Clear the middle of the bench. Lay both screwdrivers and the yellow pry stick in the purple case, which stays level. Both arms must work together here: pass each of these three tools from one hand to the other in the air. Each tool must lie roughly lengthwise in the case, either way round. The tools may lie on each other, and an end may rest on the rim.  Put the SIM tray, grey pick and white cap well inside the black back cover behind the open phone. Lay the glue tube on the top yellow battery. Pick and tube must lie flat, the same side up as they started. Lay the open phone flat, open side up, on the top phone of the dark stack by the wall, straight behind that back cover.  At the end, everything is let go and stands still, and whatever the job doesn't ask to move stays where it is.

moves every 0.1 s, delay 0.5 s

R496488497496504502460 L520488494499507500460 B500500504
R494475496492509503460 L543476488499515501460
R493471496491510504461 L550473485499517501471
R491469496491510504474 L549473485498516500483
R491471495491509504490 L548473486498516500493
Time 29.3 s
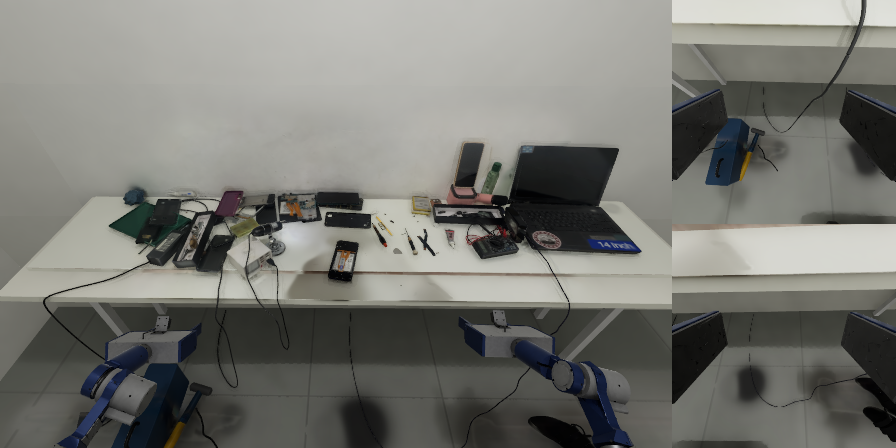C542 R596691361499567574600505498086e598640232 L400693359497570572600502502087e398640231 E500541

R491470496491509504500 L548473486499517501500
R491470496491510504500 L548471486499517500500
R491470496491510504500 L548471486499516500500
R492470496491510504500 L548472487499516501500
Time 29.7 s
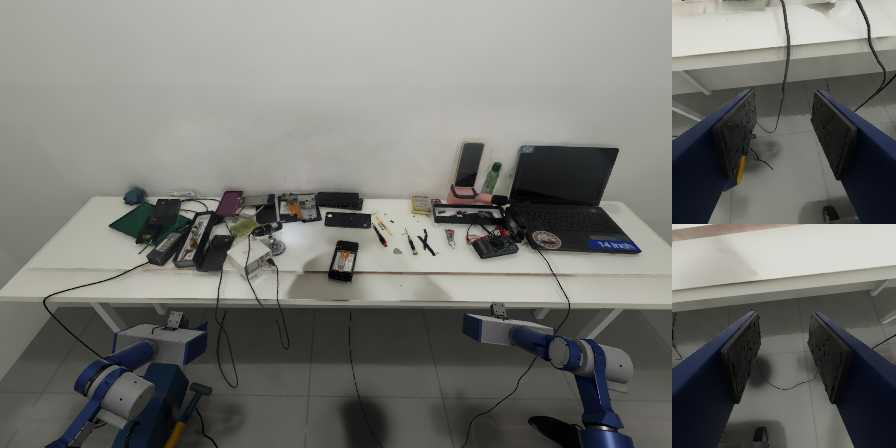C542 R592682358503576565599508487031e589640238 L415683355510571570599502484039e394639231 E500541

R491471496491510504500 L549472486499517500500
R490471496491509504500 L547471486499516500500
R490469496491509504500 L547471486499516501500
R490469496491510504500 L549470486500517501500
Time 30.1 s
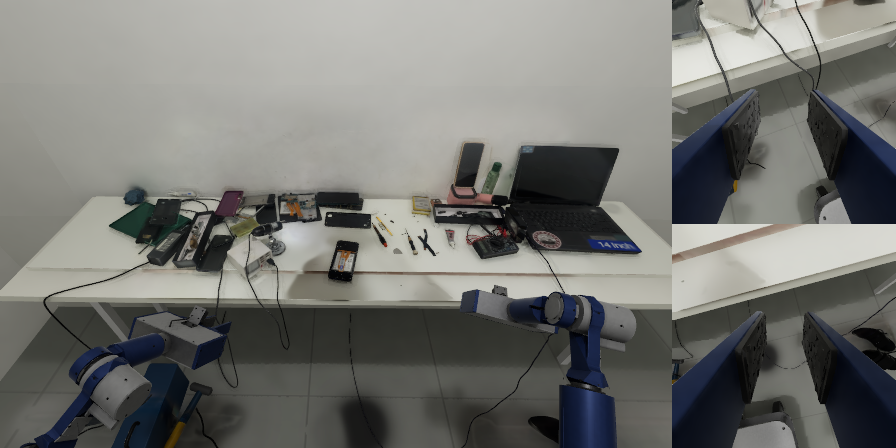C542 R589670355507585552595510472026e578636251 L435670349526572564592502460035e390638236 E500541

R490470495491510504500 L549469487500517500500
R490470495491509504500 L548470486499517500500
R490470496491509504500 L548469487499516500500
R490471496491510504500 L548470486499516500500
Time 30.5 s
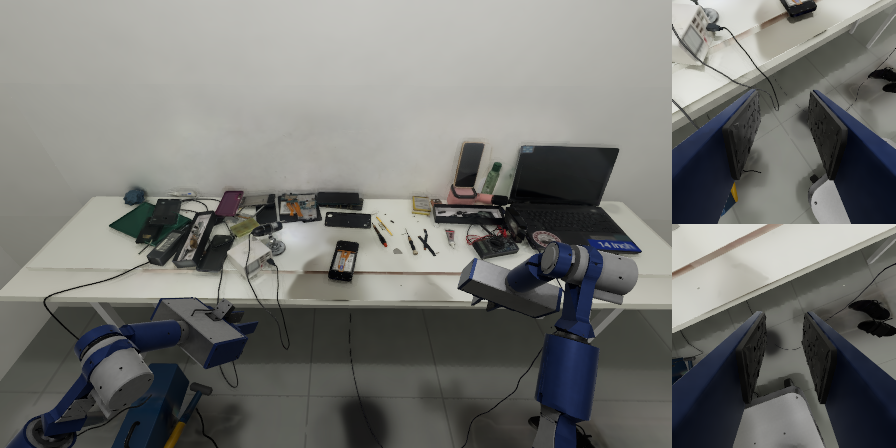C542 R585657353509592539590509457026e571628266 L454658343539574554580502440035e391637248 E500541

R490469496492509504500 L548470485499517500500
R490469495491509504500 L548469486500517500500
R490469496491510504500 L548468486500517500500
R490470496491509504500 L548469485499517501500
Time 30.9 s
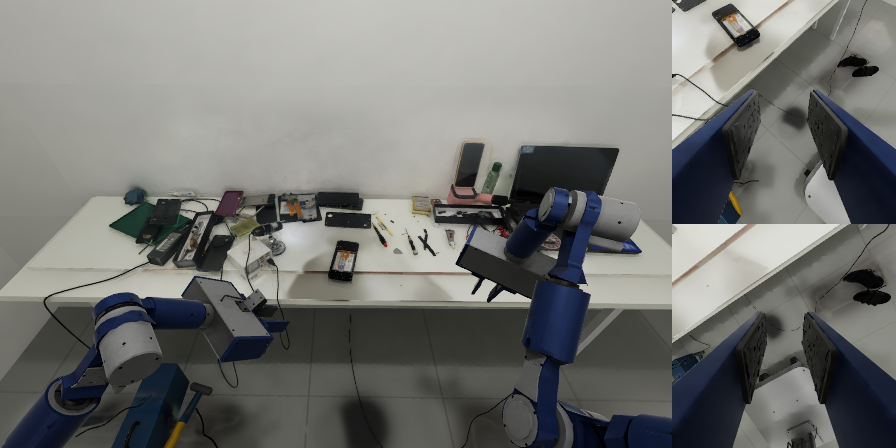C542 R581644350508597524583507444026e567617280 L474646337550576542563502422035e397633263 E500541

R490471495491509504500 L548469485499517501500
R494483498496505502500 L528482491500510500500
R498495501 L509494496e509499500
L502500498e505503496
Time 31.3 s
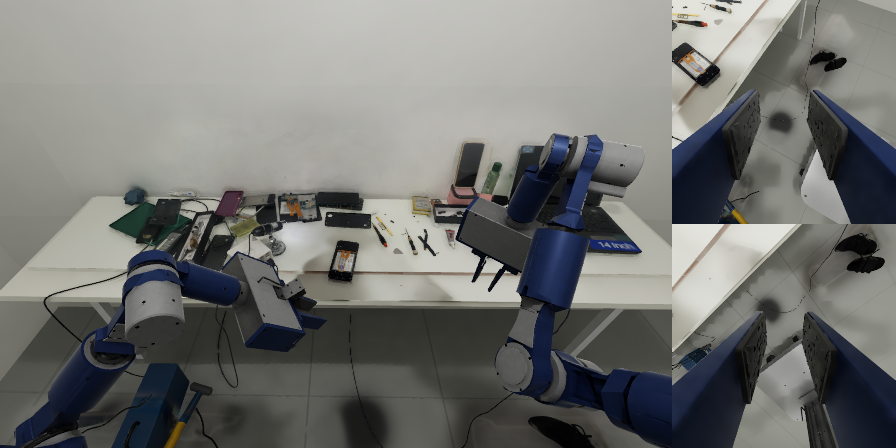C542 R576632347505600509574502432026e564604291 L494634331558577527542500409035e409625278 E500541

L503499499
L503500499
L502500498
hold
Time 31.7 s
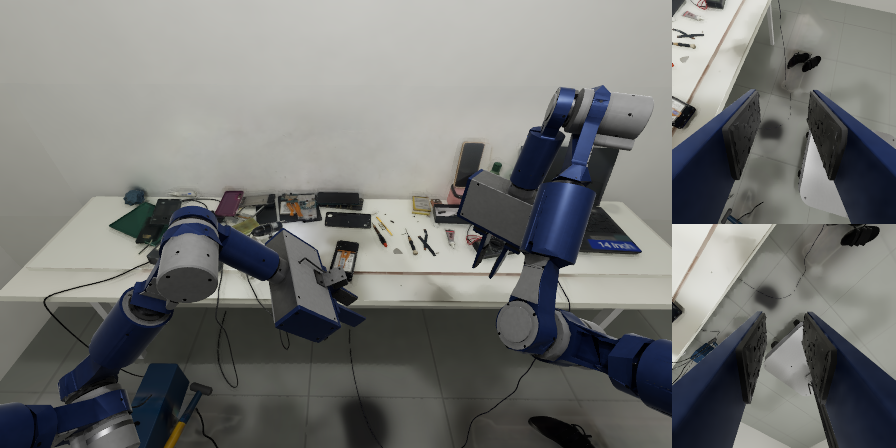C542 R573622346501600500567499425026e563593297 L509624326562577515525499403035e420616288 E500541

hold
B504501500
B509502500
B514504500
B517505500
B518505500
B518505500
B518505500
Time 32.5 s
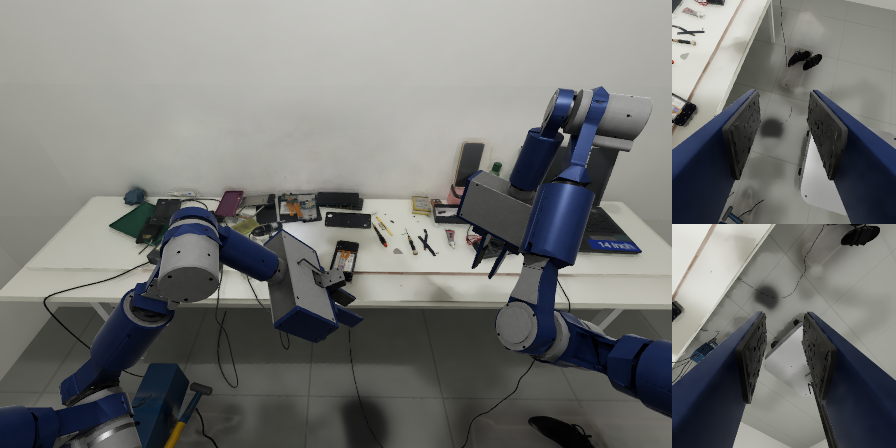C542 R573622346501600500567499425026e563593297 L508624326561577515525499403035e420617288 E500541

B518506500
B518506500
B518506500
B518505500
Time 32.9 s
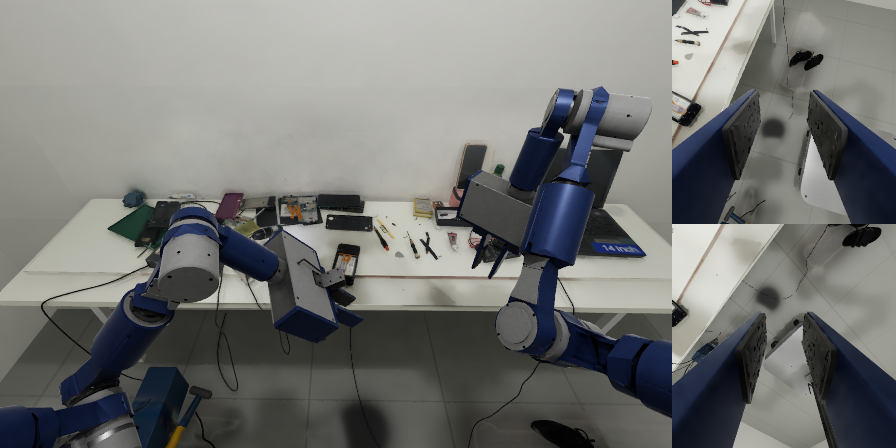C541 R571619351501600500567499426026e561590302 L506621330561577516526499403035e418614291 E500541

B518505500
B518505500
B518505500
B518506500
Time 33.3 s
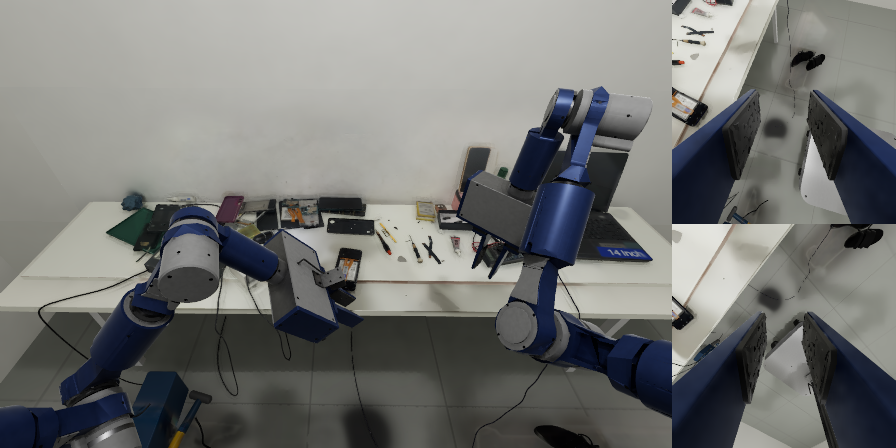C542 R576621353501600500567499426026e567592304 L512623333561577515525499403035e424616294 E500541

B518506500
B518506500
B518505500
B518505500
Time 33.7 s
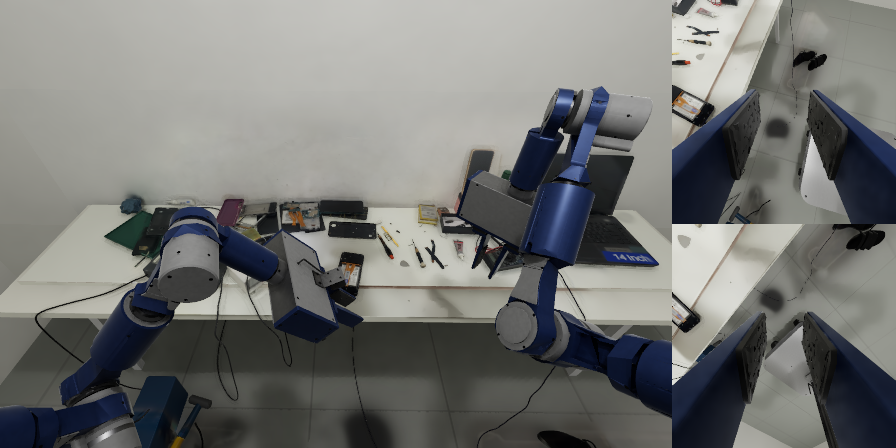C541 R571620355501600500567499426026e562591305 L507623334561577516526499403035e419615294 E500541

B518505500
B518505500
B518506500
B518506500
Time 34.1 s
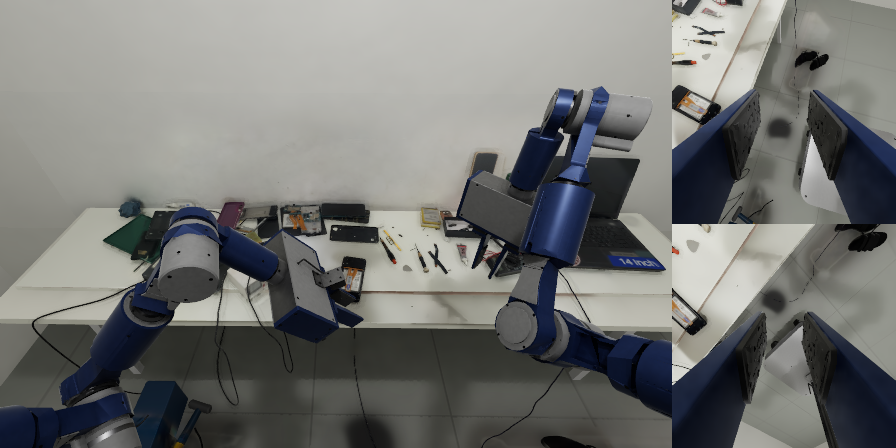C541 R574614352501600500567499426026e564585303 L509616331561577516526499403035e421609292 E500541

B518506500
B518505500
B518505500
B518505500
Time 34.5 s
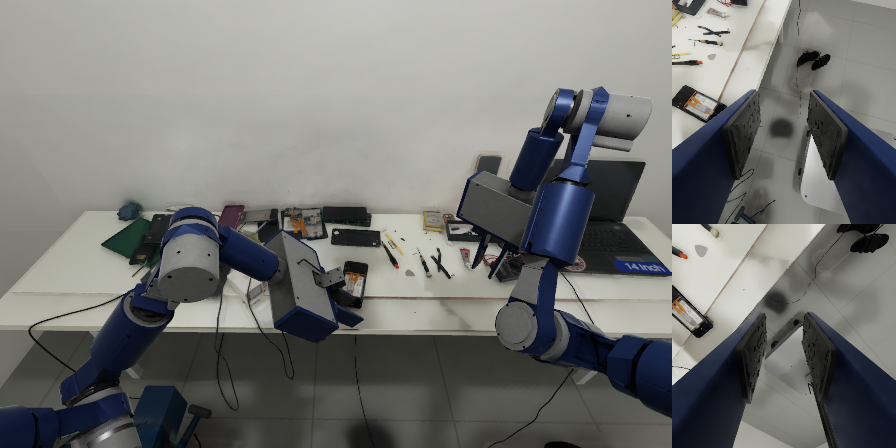C541 R571619351501600500566499425026e561590302 L507622331561577515524499403035e418614293 E500541

B518506500
B518506500
B518506500
B518505500
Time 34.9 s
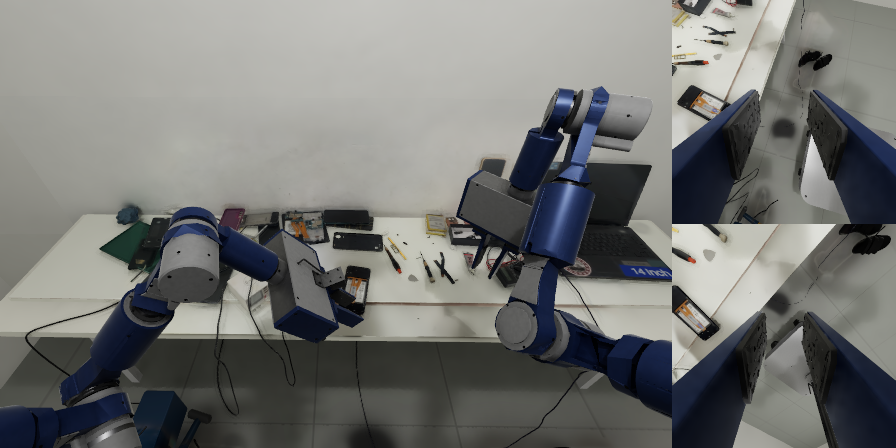C541 R573618354501600500568499427026e563589305 L508620333561577516526499404035e421613293 E500541

B518505500
B518505500
B518505500
B519506500
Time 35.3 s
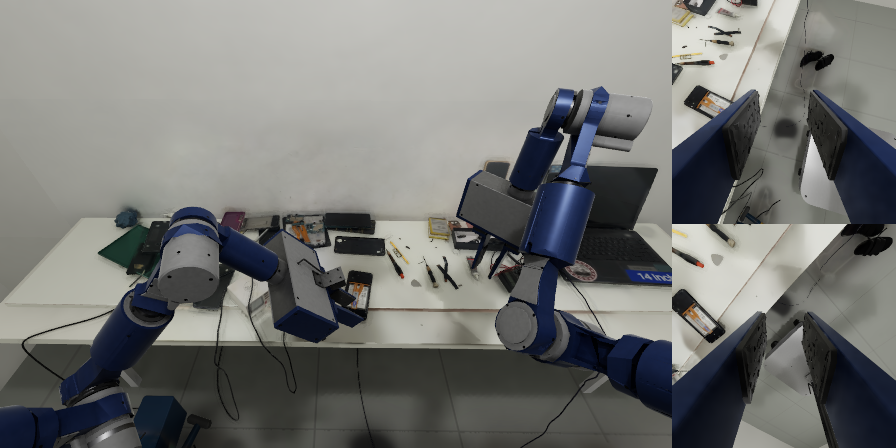C541 R573619352501600500567499426026e563590302 L508621331561577516526499403035e421614291 E500541

B519506500
B518506500
B518505500
B518505500
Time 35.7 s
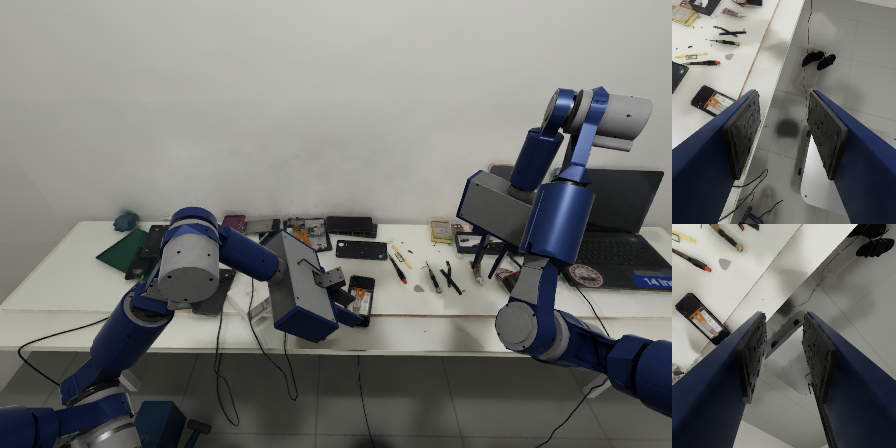C541 R568621352501600500567499426026e559592303 L504624331561577516526499403035e416616291 E500541

B518505500
B518505500
B518506500
B518506500
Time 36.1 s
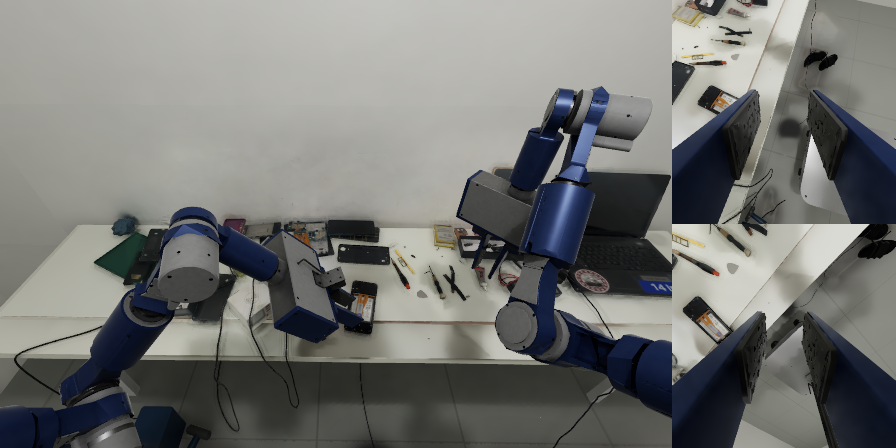C541 R572620353501600500567499426026e562591304 L508622333561577515525499403035e420615294 E500541

B518506500
B518505500
B518505500
B518505500
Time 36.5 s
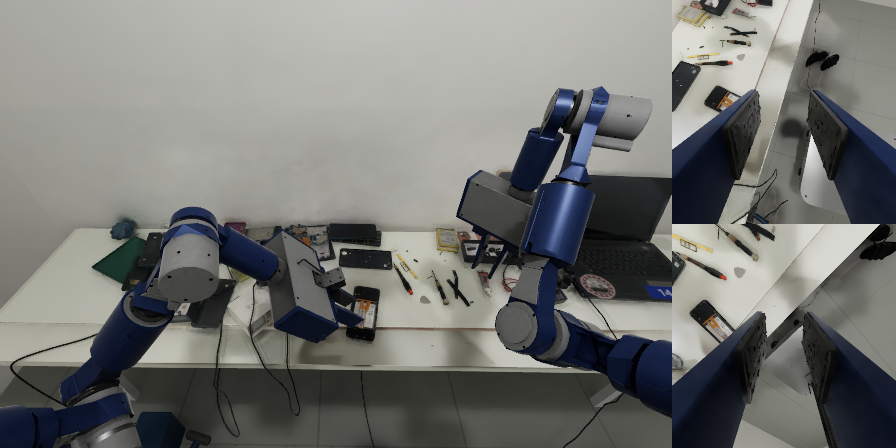C542 R577619349501600500567499426026e568590300 L513621328561577516526499403035e425614289 E500541

B518505500
B518506500
B518506500
B518506500
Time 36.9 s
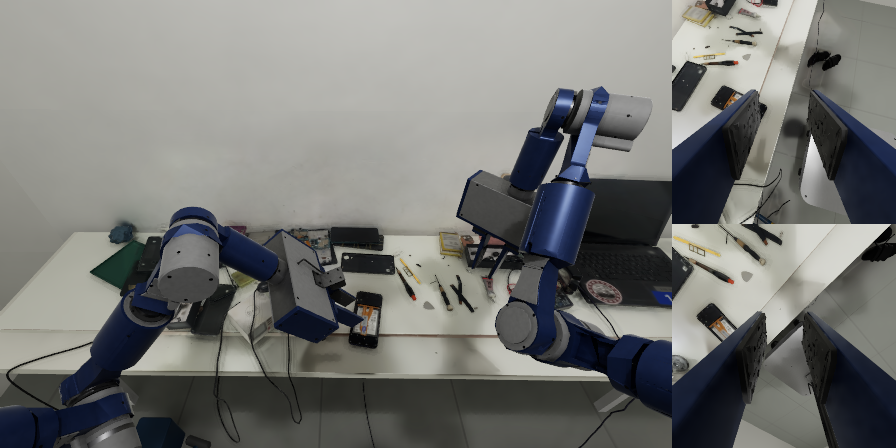C541 R573619353501600500567499426026e564590304 L509621332561577516526499403035e421614293 E500541

B518505500
B518505500
B518505500
B518506500
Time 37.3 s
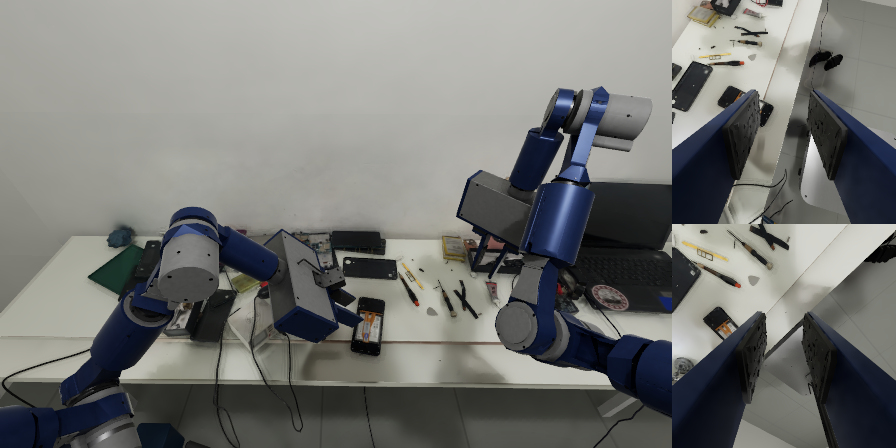C541 R570618356501600500568499427026e561589306 L506620334561577517527499404035e418613293 E500541

B518506500
B518506500
B518505500
B518505500
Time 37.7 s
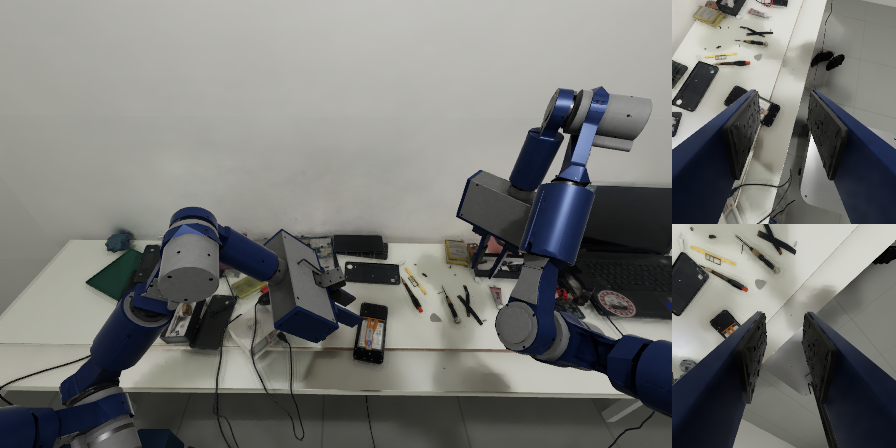C540 R573618354501600500568499426026e563589304 L508621332561577516526499403035e420613292 E500541

B518505500
B518505500
B518506500
B518506500
